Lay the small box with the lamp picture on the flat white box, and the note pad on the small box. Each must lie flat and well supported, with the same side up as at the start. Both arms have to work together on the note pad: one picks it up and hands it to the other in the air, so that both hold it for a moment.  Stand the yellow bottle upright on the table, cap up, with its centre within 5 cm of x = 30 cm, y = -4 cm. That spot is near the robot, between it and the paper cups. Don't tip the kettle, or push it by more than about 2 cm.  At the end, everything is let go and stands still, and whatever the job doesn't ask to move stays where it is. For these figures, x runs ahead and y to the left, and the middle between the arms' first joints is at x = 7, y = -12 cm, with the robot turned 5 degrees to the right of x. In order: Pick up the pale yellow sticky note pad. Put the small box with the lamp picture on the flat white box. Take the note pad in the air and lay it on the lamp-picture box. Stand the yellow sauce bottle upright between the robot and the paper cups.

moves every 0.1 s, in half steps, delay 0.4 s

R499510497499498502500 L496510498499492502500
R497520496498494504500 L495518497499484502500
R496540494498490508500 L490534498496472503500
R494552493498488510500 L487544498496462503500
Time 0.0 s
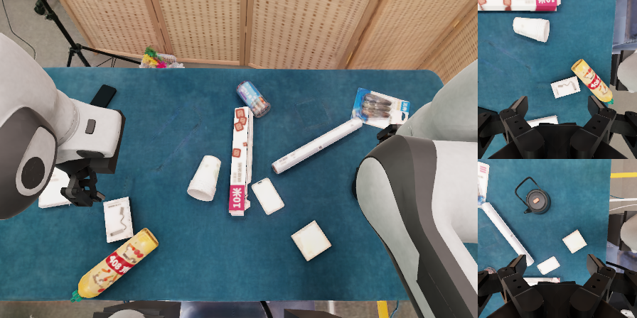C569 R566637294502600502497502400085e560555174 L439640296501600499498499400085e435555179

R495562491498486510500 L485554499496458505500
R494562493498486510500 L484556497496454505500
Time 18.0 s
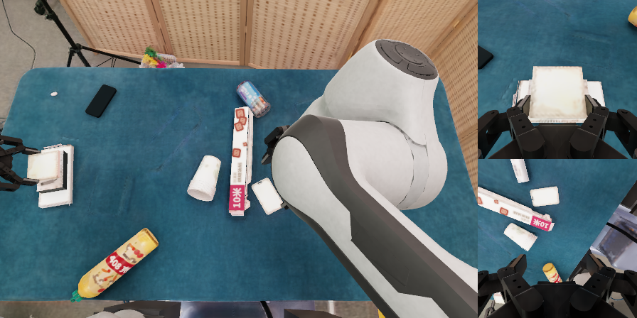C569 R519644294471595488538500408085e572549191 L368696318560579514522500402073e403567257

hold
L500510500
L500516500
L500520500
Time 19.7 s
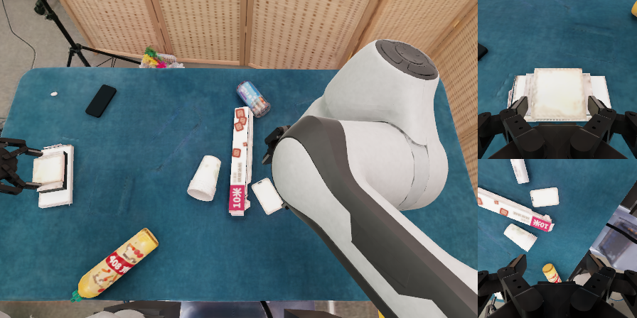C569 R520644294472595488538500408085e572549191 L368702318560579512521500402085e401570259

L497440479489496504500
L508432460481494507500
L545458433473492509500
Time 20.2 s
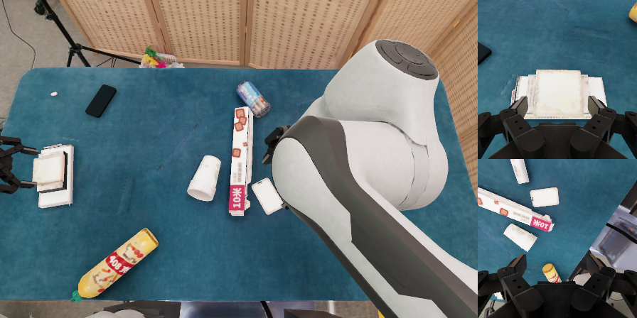C569 R520644294472595488538500408085e572549191 L367697318559580512522498402085e403567257

L576504419469488514500
L571496416470488512500
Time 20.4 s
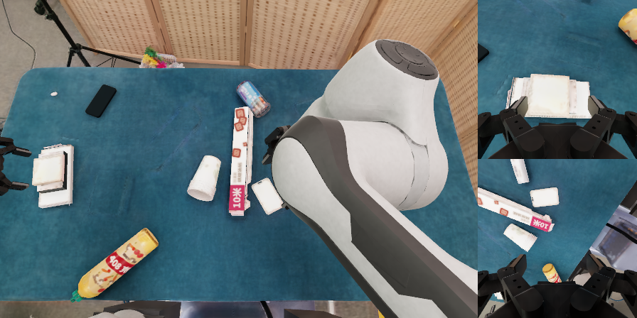C569 R520644294472595488538500408085e572549191 L368690313557582507525491404085e407562252

L572498414470490512500
L573500415469490514500
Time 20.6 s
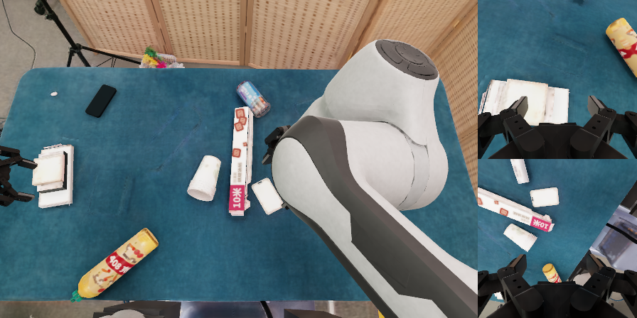C569 R520644294472595488538500408085e572549191 L379690302553585497530478407085e414556246

L574500418469490514500
L574500420469490514500
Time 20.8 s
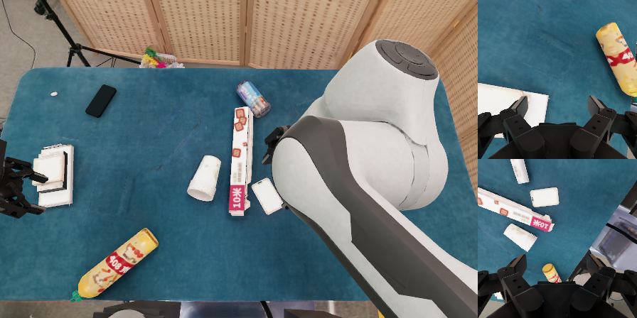C569 R520644294472595488538500408085e572549191 L386689293550586490536469412085e418552239

L572502419469488514500
L565508429470490512500
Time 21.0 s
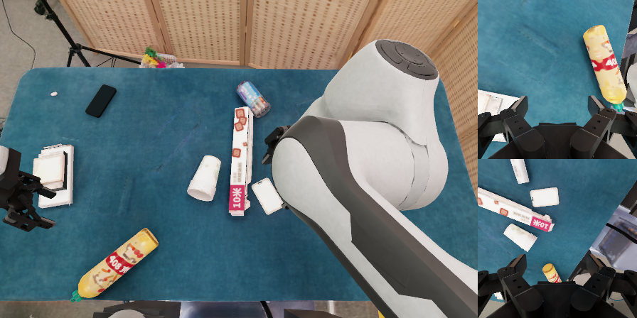C569 R520644294472595488538500408085e572549191 L392689286547586483539462416085e421550234

L557512436473492509500
L538518458481494507500
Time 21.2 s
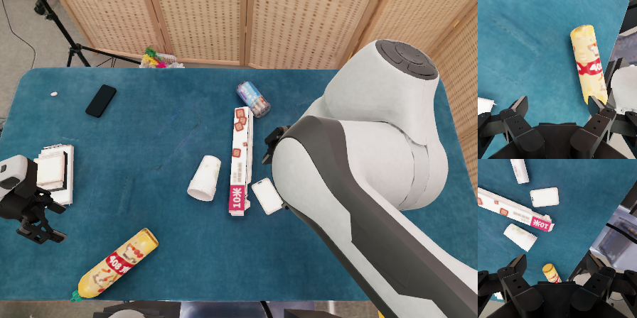C569 R520644294472595488538500408085e572549191 L402689275543586473546453424085e426548227

L523518475488496506500
L507510494496498505500
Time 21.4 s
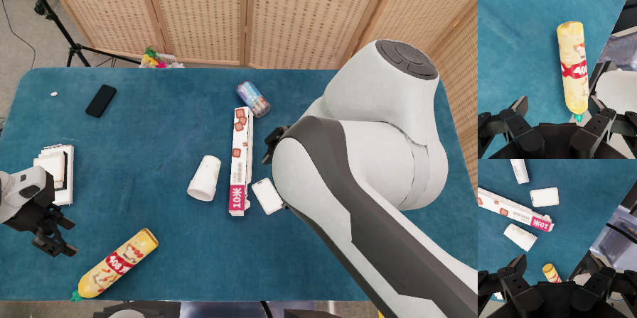C569 R520644294472595488538500408085e572549191 L410690267541584465551447432085e428547223

L503504499
hold
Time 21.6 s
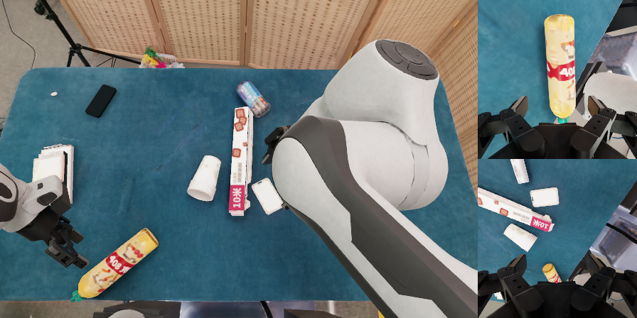C569 R520644294472595488538500408085e572549191 L414692261540582459554443438085e429547222

hold
hold
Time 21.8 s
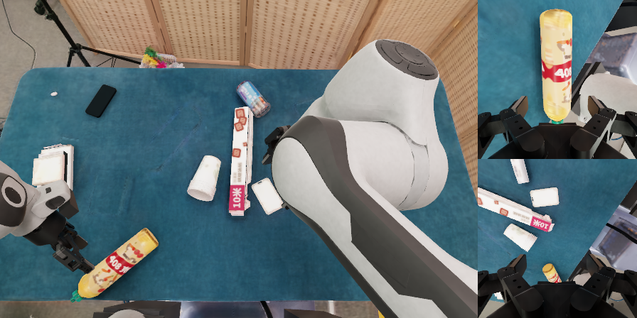C569 R520644294472595488538500408085e572549191 L415693260539582458555443440085e429547222

L507518494500500500488
L515536487500500500488
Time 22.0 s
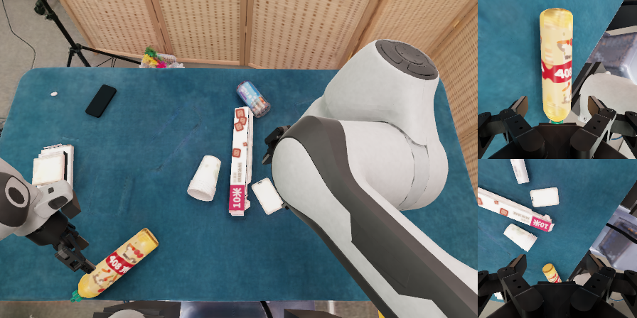C569 R520644294472595488538500408085e572549191 L415693260538582458555443440085e429547223

L522548482500500500491
L519542483
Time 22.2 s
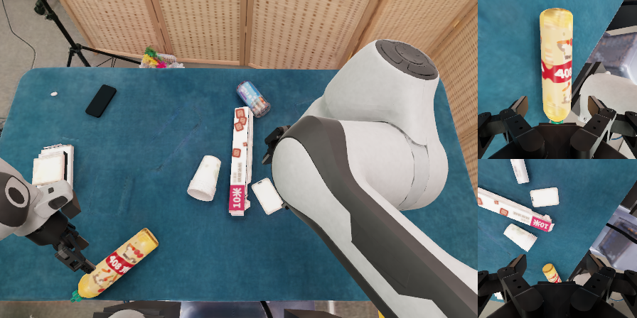C569 R520644294472595488538500408085e572549191 L415693260538582458555443440085e429547223

L514530489
L511524490
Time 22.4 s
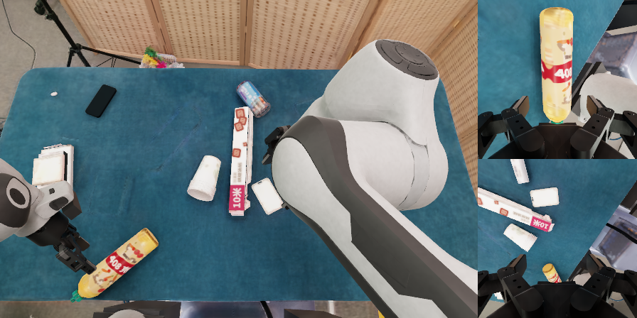C569 R520644294472595488538500408085e572549191 L417696259538582457556443440073e428547225

L510520494
L509516495
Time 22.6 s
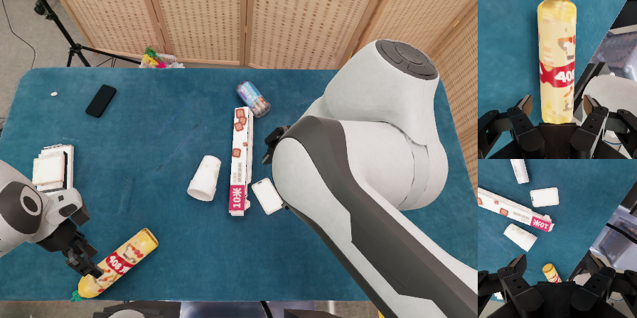C569 R520644294472595488538500408085e572549191 L419700257538582457556443440073e428548228

L506514496
L507514494
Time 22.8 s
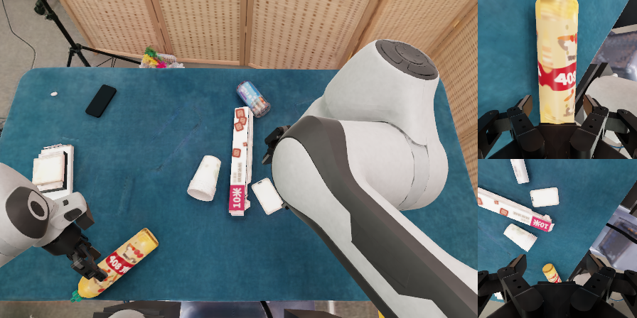C569 R520644294472595488538500408085e572549191 L420703256538582457556443440073e427548230

L507516494
L509514495
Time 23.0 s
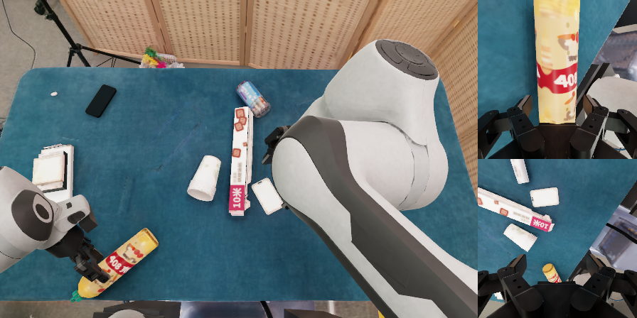C569 R520644294472595488538500408085e572549191 L420704255538582457556443440073e427549231

L505510498
L502504501501500498460
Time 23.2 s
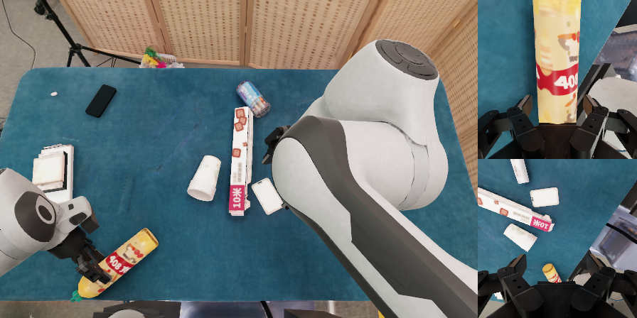C569 R520644294472595488538500408085e572549191 L421705254538582457556443440073e427549233

L501500503501500498460
L500500500500500500460
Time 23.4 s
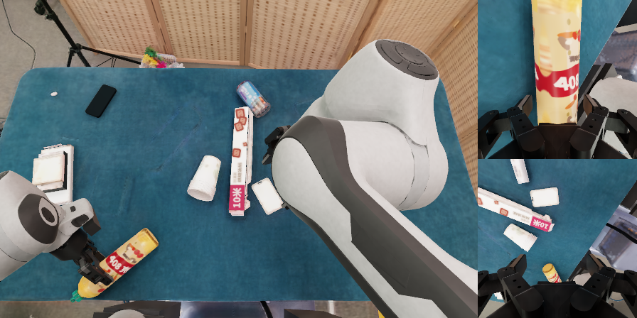C569 R520644294472595488538500408085e572549191 L422707254538582457556443440073e426549234

L500500500500500500460
L501500498500500500460
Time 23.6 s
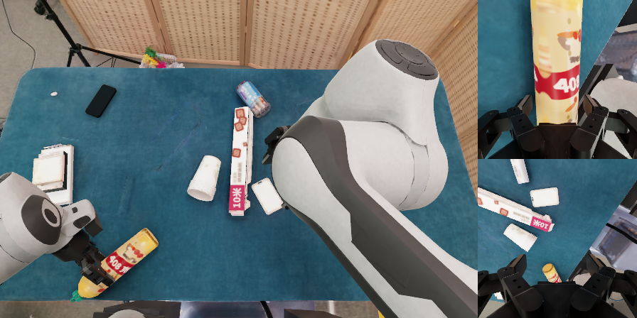C569 R520644294472595488538500408085e572549191 L422707253538582458555443440069e426549234

L501502498500500500460
L501502498500500500460
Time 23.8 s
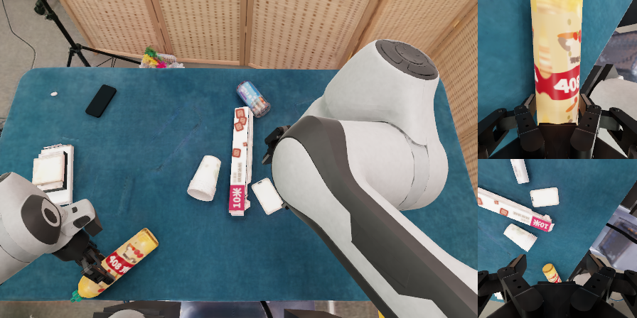C569 R520644294472595488538500408085e572549191 L422707254539582458555443439056e426549234

L497484507497500501460
L492466516495498502490
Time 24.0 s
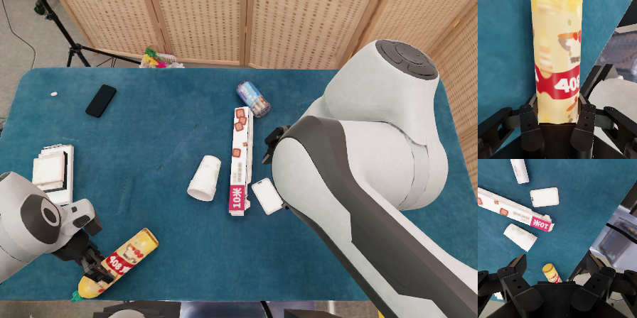C569 R520644294472595488538500408085e572549191 L422707254539582458555443439050e426549234

L492430536487494505490
L497406549482492505490
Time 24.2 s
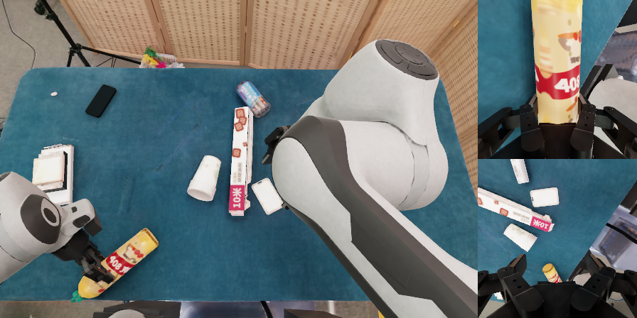C569 R520644294472595488538500408085e572549191 L422707254539582458555443439050e426549234

L522406552469488510490
L543420549460482514490
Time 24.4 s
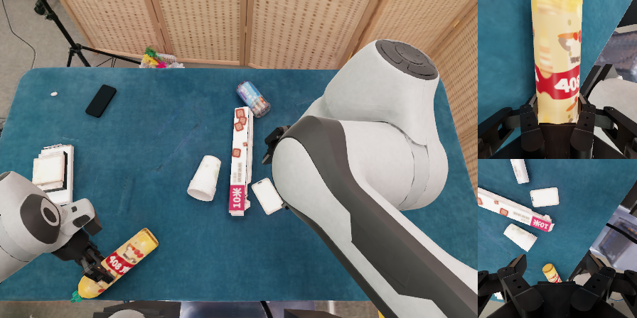C569 R520644294472595488538500408085e572549191 L421705255538582456556442441050e427549232

L558436545456480514490
L557438547457478515490
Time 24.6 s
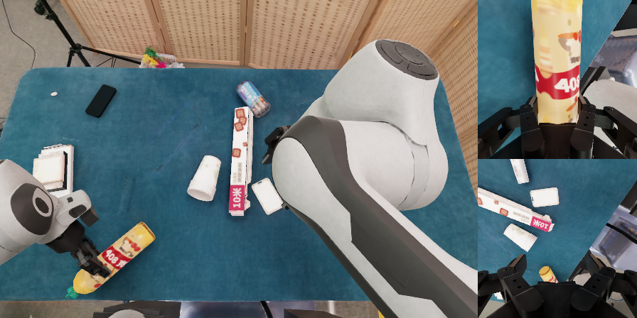C569 R520644294472595488538500408085e572549191 L421698258538580454559441445050e428548229

L556440540457480515490
L560442537457480515490
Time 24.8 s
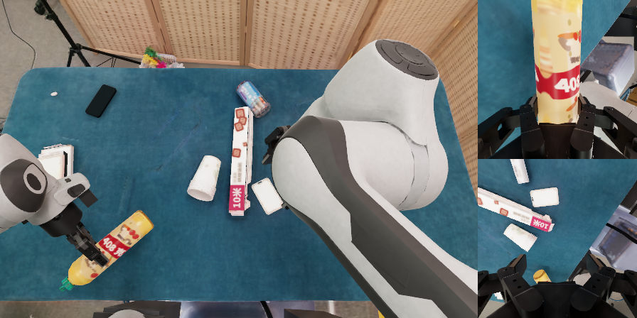C569 R520644294472595488538500408085e572549191 L424689263538576447564437456050e430548228

L562448532456480513490
L559454526456480513490
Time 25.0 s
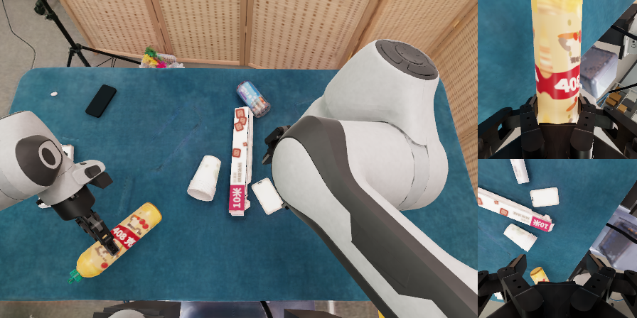C569 R520644294472595488538500408085e572549191 L432682268538567436573436476050e431549234

L557460516457480515490
L562464509457480515490
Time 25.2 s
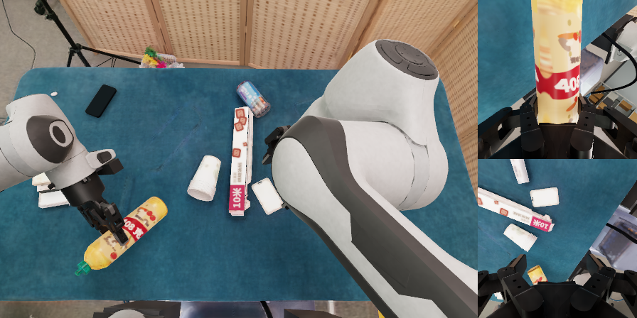C569 R520644294472595488538500408085e572549191 L438677272539559429578438492050e431550239

L562470501458480513490
L562476496458478513490
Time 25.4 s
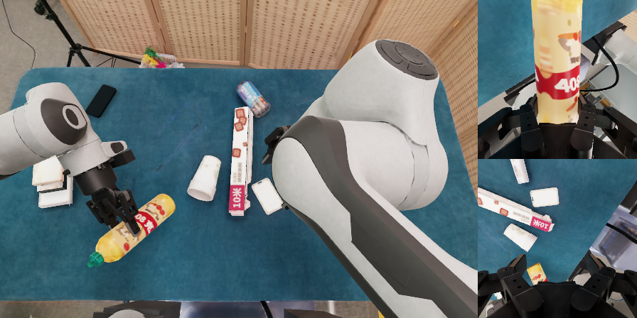C569 R520644294472595488538500408085e572549191 L445673274543549424581442508050e432552245

L562484490458478513490
L563484484458480513490
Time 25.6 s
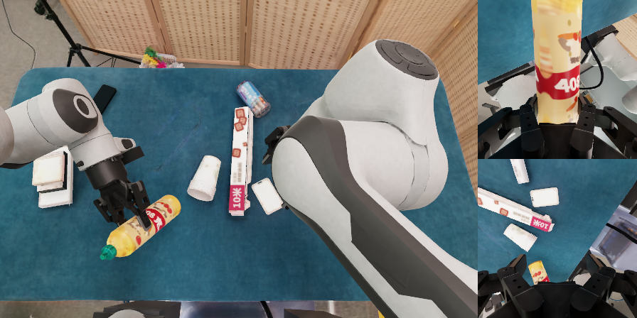C569 R520644294472595488538500408085e572549191 L451670275546539420583450523050e432555250

L563490479457480515490
L565492480457480515490
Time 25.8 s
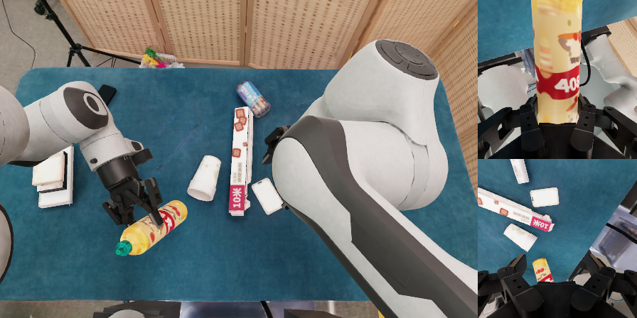C569 R520644294472595488538500408085e572549191 L458669274551529419583459537050e432556254

L552506485462482511490
L540518490467484509490
